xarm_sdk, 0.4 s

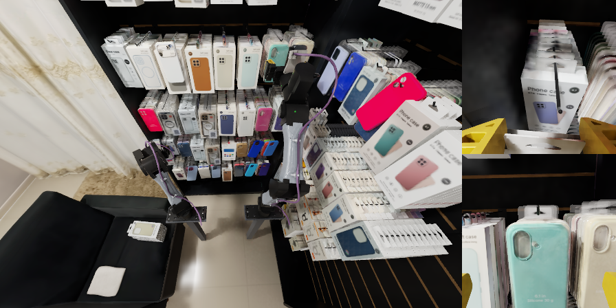R 364 -232 930, 97 1 23, 1 -100 0, 91. L 416 415 386, 95 9 -29, 11 -99 3, 49. Camera -256 -7 1181, 61 -3 -80, -4 -100 2
right.set_servo_cartesian([363.8, -231.9, 930.5, -0.7, -76.4, -178.8])
right.set_gripper_position(836)
left.set_servo_cartesian([415.6, 414.6, 385.9, 174.2, -72.8, 11.7])
left.set_gripper_position(452)

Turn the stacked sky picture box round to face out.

right.set_servo_cartesian([363.8, -231.8, 930.6, -0.7, -76.5, -178.9])
left.set_servo_cartesian([417.6, 408.1, 397.6, 176.8, -74.0, 7.1])
left.set_gripper_position(392)
